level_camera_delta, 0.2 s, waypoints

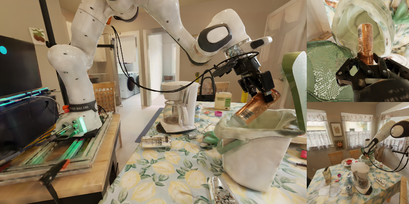R 389 128 432, 37 88 -28, 13 25 96, 56. Camera 407, -1 27 96, 100 4 0

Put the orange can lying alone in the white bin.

R510580490507500503499
